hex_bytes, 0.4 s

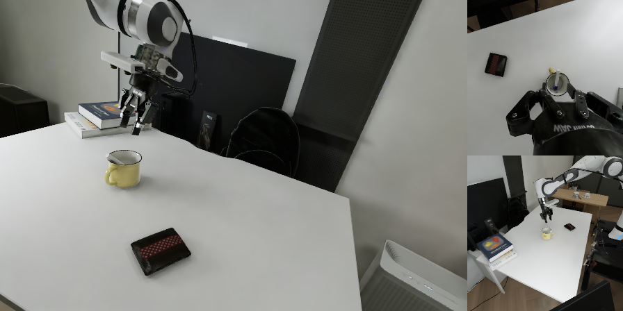R -237 289 655, -20 95 -25, -78 0 63, 58. Camera 478, 9 43 90, 98 -20 0

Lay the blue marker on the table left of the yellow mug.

79F8688748128027FB570
